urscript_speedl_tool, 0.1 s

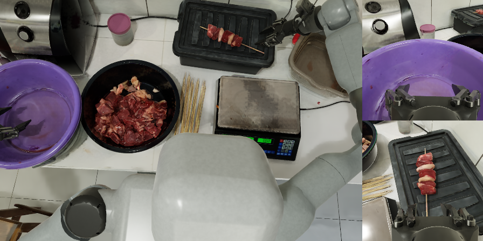R 303 916 627, -51 82 26, 44 -1 90, 52. L -552 909 315, 43 59 69, 85 0 -53, 89. Camera 1141, 0 95 31, 100 0 0

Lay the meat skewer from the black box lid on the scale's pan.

speedl(in_tool([-0.012, -0.009, 0.115, 0.00, 0.00, 0.00]), a=5) # right
rq_move(175) # right
speedl(in_tool([0.000, 0.000, 0.000, 0.00, 0.00, 0.00]), a=5) # left
rq_move(0) # left
